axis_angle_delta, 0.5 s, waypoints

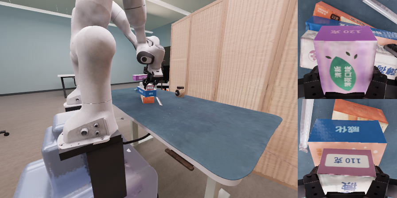R 443 57 121, 7 50 -86, -99 14 0, 57. L 478 140 195, -26 -2 -97, 4 -100 1, 53. Camera -71 -750 291, 52 81 -27, 84 -54 0

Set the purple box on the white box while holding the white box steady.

right position: 0.0 0.0 0.0; rotation: -0.80 -0.38 0.46 0.2; gripper: 1.7
left position: 0.9 -0.3 -0.2; rotation: 0.25 -0.02 0.97 2.0; gripper: 1.3
